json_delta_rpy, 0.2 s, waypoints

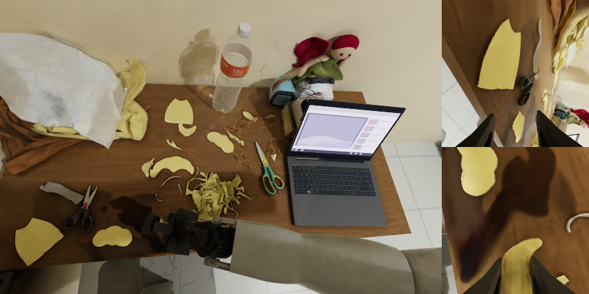R 286 -81 49, 21 54 -82, 94 -35 1, 27. L 216 265 67, 81 -30 -50, 47 -18 86, 39. Camera 274 -135 693, 33 -19 -92, -13 -98 15

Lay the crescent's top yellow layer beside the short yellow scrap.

{"right": {"position": {"x": -10.1, "y": 3.8, "z": -15.2}, "rotation": {"roll": 0.2, "pitch": -0.1, "yaw": 0.7}, "grip": 0.23}, "left": {"position": {"x": 0.2, "y": 0.1, "z": -0.5}, "rotation": {"roll": 0.2, "pitch": 0.3, "yaw": -0.6}, "grip": 0.45}}
